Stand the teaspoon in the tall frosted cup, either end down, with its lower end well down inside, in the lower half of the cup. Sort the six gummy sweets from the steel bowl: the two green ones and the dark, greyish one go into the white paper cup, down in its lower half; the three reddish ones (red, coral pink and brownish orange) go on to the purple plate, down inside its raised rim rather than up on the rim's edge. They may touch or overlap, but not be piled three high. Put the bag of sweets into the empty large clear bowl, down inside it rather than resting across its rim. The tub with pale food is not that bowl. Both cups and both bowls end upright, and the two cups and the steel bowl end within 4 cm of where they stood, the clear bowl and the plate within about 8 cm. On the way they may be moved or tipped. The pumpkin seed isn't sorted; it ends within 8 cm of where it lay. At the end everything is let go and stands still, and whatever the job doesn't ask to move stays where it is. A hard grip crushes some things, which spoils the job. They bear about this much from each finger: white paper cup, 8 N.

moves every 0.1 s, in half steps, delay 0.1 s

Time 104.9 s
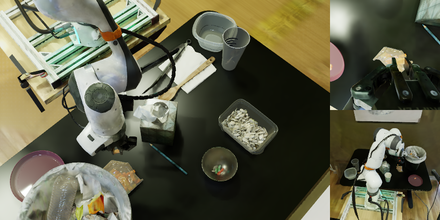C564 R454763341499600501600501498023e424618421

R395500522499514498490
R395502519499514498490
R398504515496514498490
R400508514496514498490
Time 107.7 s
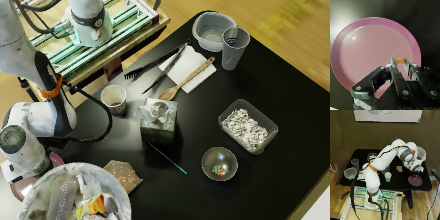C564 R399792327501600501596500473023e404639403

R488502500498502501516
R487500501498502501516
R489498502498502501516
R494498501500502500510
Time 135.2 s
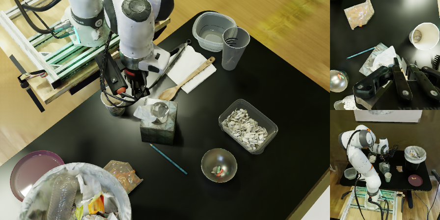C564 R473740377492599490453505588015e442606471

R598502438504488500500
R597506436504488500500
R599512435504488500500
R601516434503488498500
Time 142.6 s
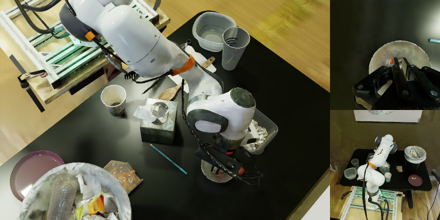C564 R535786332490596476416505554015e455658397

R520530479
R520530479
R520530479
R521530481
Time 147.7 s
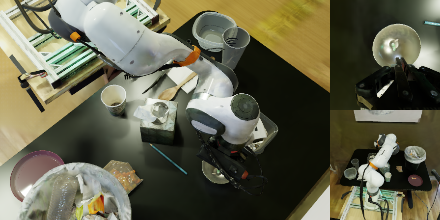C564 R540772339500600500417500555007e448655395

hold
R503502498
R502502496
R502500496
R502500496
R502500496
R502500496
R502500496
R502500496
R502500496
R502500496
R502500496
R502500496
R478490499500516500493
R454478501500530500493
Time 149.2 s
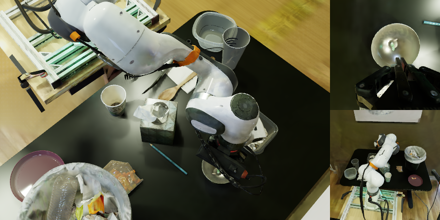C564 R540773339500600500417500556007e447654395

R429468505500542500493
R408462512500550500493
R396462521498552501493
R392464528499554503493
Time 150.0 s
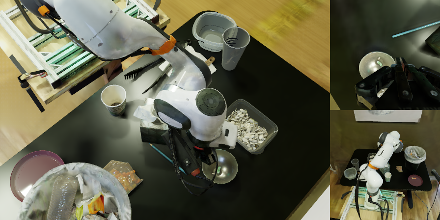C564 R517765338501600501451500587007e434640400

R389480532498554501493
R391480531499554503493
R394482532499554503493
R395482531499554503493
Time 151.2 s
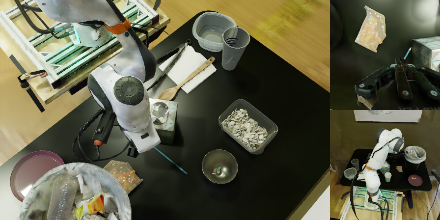C564 R472760344501600501532499595007e421620419

R402498522498554501493
R405500523498554501493
R404502521498554501493
R405504520498552501493
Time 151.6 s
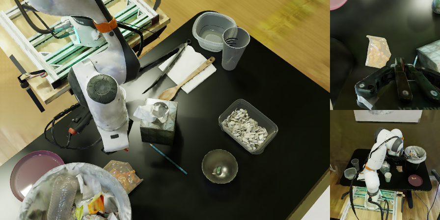C564 R456760345501600501557499582007e419617423

R407506519498552501493
R409510518500552500494
R411512517501554502494
R411516515500554500493e494494510
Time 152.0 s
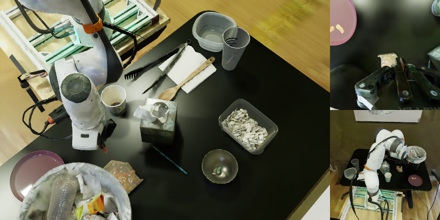C564 R441762346501600500577500564007e416615426

R414518511500554500494
R415522510500552500494
R419526508501552502494
R422530506500552500494
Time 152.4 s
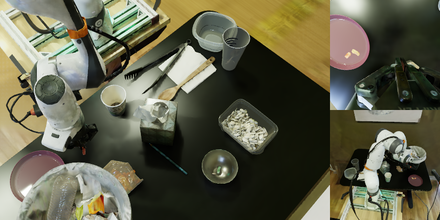C564 R425764346500600500592500540007e414616427

R427540501500552500494
R430548499502552499494
R433560493502554496494
R437568483502554496494
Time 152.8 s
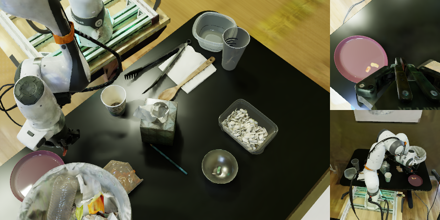C564 R411767346499600499599501513007e411617425

R443576473502554496494
R449582467502552496494
R471568470503536498494
R482568473503530498494
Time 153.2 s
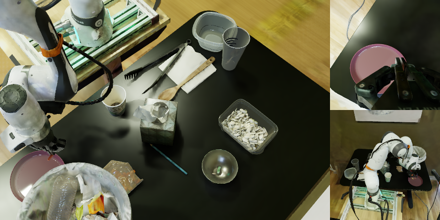C564 R400774344499600499599500486007e407621420

R490566476502524499494
R491562477502522499494
R494554482502516499494
R500552488503510498494
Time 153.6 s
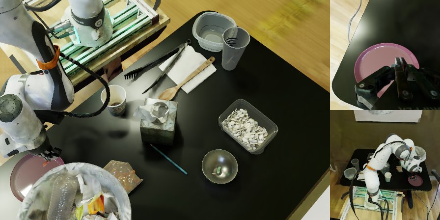C564 R396781341499600499596500472006e405627414

R506548490502506499494
R509546492
R511544496
R511544496
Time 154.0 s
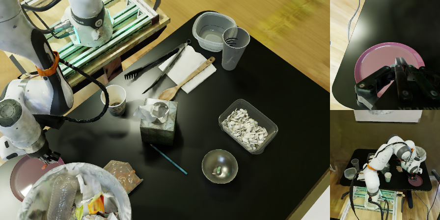C564 R395785341499600499595500469006e404630411

R510542497
R510542497
R510536497
R510530497
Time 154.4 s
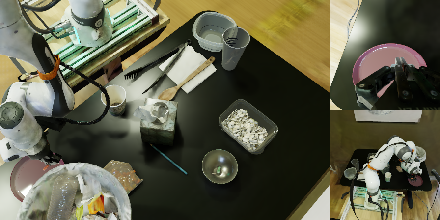C564 R395788341500600499595500469006e404631410

R510524497
R511522498503500498514
R509518499502500499514
R507514500502500499514
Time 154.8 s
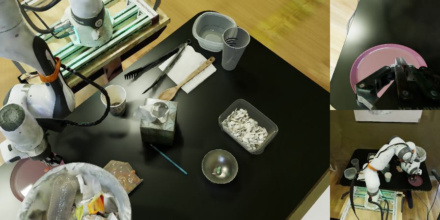C564 R395790340500600499595500469011e403633408

R504508500502500499506
hold
hold
R500496500
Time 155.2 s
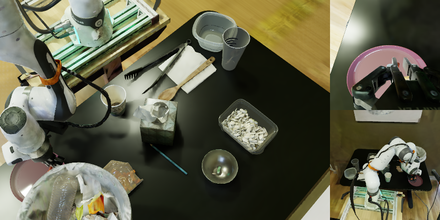C564 R396792340500600500595500469021e403634407

R499496503
R500496504
R500496504
R500496504
R500496504
R500496504
R500496504
R500496504
R500496504
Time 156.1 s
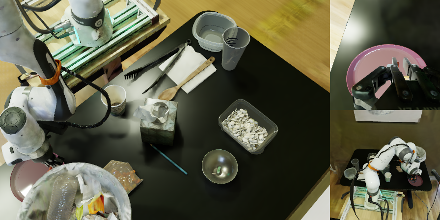C564 R396792340500600499595499469021e403634407

R500498504
R500496504
R499496503
R499496503
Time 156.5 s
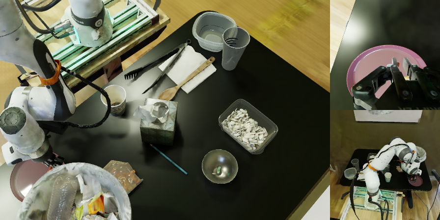C564 R396792340501600500595499469021e403634407

hold
hold
hold
hold
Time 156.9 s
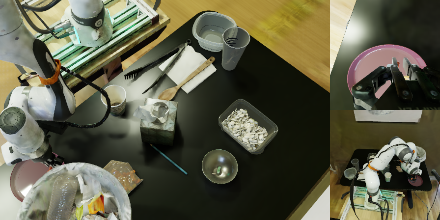C564 R396791340500600500595500469021e403634408

hold
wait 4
R506472499498500501507
R512442497498500501507
R545418497500502500505
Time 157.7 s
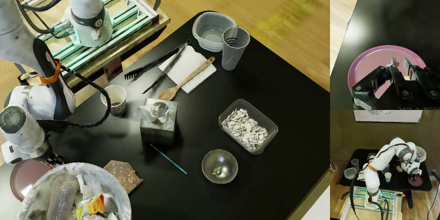C564 R397789340500600500595500469027e404632409

R573402499
R589408502
R593420504500504500500
R592436507500506500500
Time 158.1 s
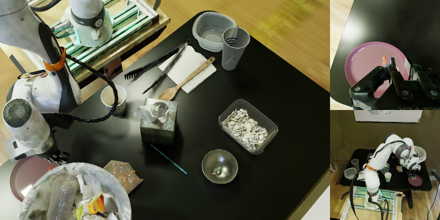C564 R405778339500600500595500469027e408625415

R589448506502506499500
R591454505502506499500
R593458501501506497500
R596462497501506497500
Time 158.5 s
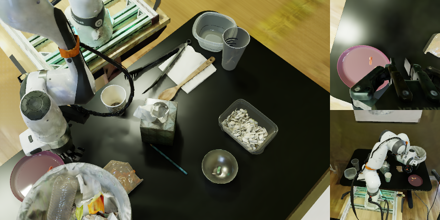C564 R418770339499600500595501468027e414620419

R598466498501506497500
R598472498501506497500
R600476497501508497500
R602480496501508497500
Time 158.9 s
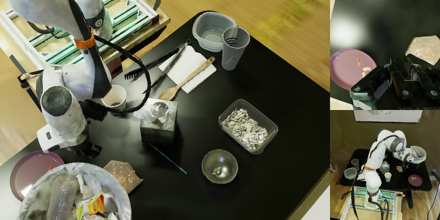C564 R431765339498600499594501467027e419618422

R603484493502506496500
R603488491502506496500
R604490488502506496500
R607496484502506496500
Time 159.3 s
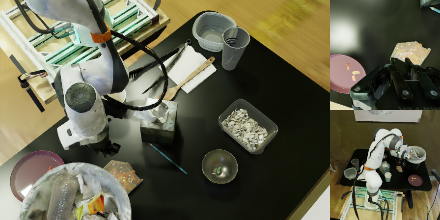C564 R445762340498600499594501465027e424617423

R608500483502506496500
R610508482502506496500
R611514480502506496500
R611522480502506496500
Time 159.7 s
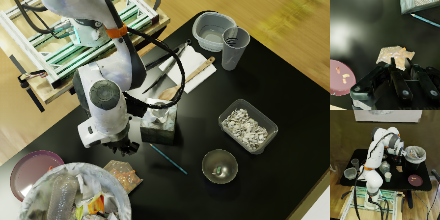C564 R459760340498600499593501463027e428618422

R610526478502504496500
R610530478502504496491
R609532476502504499491
R607534477502504499493
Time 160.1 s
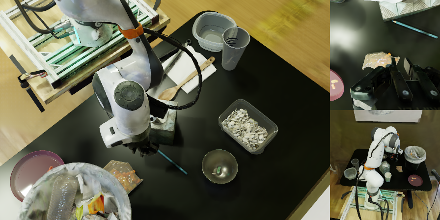C564 R474761339500600499592500461022e433620420

R609536476
R607538477
R606540475503504501500e560552456
R606540475e561556458
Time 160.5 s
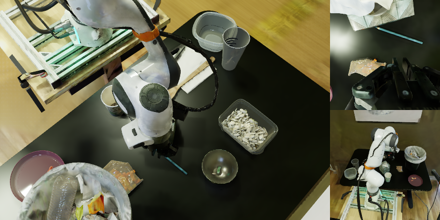C564 R488764339500600499592500460018e438624416

R608542474
R609542476502504499500
R606544475
R606544475503504501500
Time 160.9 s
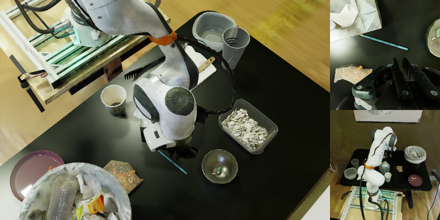C564 R503766338500600499591500459018e445629412

R604544476
R606544475501504502500
R608544474
R579540477
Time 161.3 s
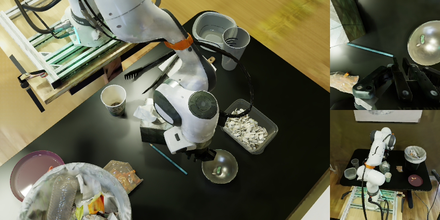C564 R517769338500600500590499457018e451634409

R573538478501504502500
R566536478
R564534479
R553532480
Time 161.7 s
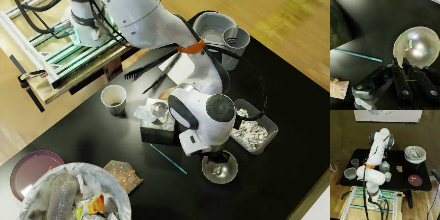C564 R526771337501600500590499456018e456640408

R548532483
R543532487
R540530486
R539528487
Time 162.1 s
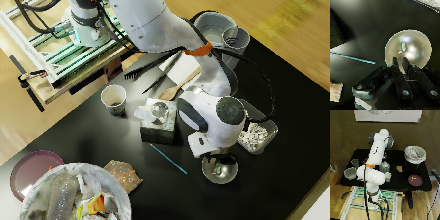C564 R532772336501600500589499455018e459643407

R537528488
R535528489
R533528490
R531528489499502503500
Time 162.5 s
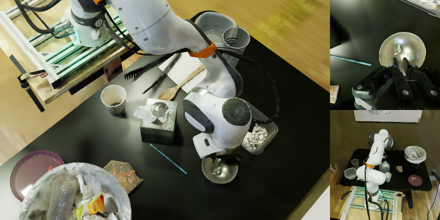C564 R535772335501600500589499455018e461645406

R524526490
R518526492
R514526492
R512524493
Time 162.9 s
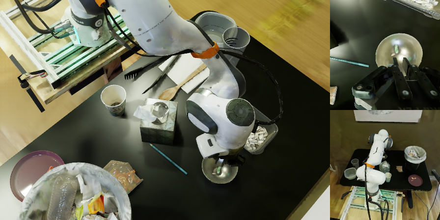C564 R537773335501600500589499454018e462647406

R512524493
R513522495
R511516496
R508508498
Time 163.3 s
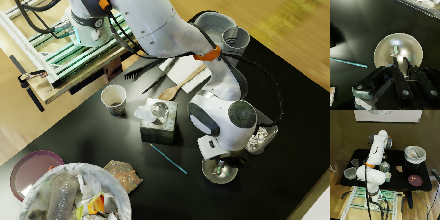C564 R538775335499600500589500454018e464649406

hold
R499496498
R497494499
R497496502
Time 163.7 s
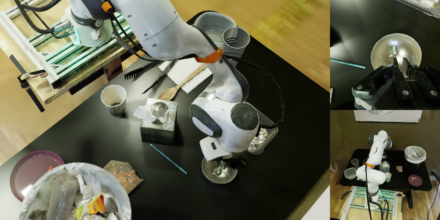C564 R539776334499600499589500454018e465650405

R498496504
R499498505
R497498506
R499498505
R499498505
R499498505
R499498505
R499498505
R499498505
R498498504
R498496504
R498496504
R499496503
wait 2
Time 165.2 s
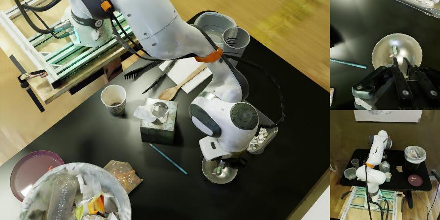C564 R539776334499600500589501454018e465650406

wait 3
R502526499
R503550501
R503566501
R507576496
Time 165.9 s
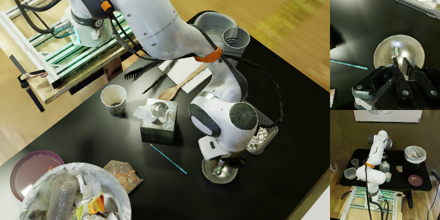C564 R538778336499600501589502454018e465650405

R508562491
R510550485
R510538478495498499500
R511534475495498499500
